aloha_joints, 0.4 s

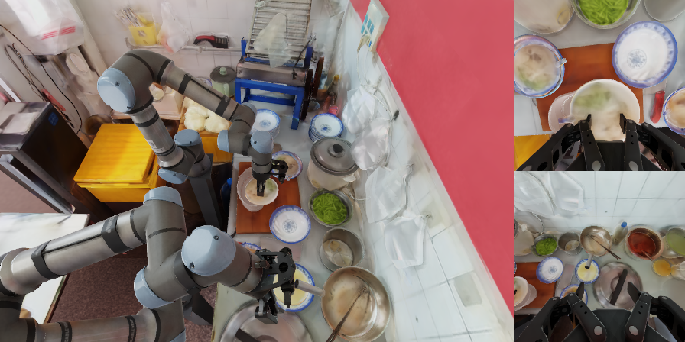R joints -73 -54 -113 -78 80 15, 376 -376 409, 45 -4 -89, -1 -100 4, 87. L joints -105 -81 -126 -63 90 -11, 338 78 147, 0 0 -100, -8 -100 0, 55. Camera 321 -504 1091, 0 58 -81, 100 1 0
[-1.827, -1.420, -2.195, -1.099, 1.571, -0.187, 0.62, -1.266, -0.950, -1.966, -1.362, 1.403, 0.258, 1.00]

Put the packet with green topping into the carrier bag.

[-1.781, -1.305, -2.306, -1.102, 1.571, -0.204, 0.16, -1.266, -0.950, -1.966, -1.362, 1.403, 0.258, 1.00]
